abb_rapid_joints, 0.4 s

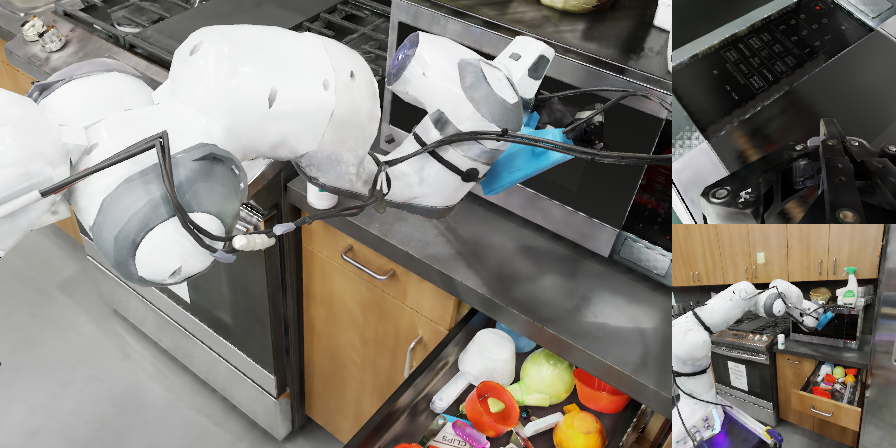R joints -14 61 7 -54 -81 159 25, 935 -183 205, 74 -47 -47, -8 64 -76, 0. Camera 127 -497 746, 52 54 -66, 73 -68 2
MoveAbsJ [-14.2,61.4,7.2,-53.9,-80.7,158.5,25.4], vmax, fine, tool0;
g_MoveTo 0.4;

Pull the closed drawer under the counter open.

MoveAbsJ [-9.5,49.2,0.3,-73.6,-94.3,162.3,40.7], vmax, fine, tool0;
g_MoveTo 15.4;
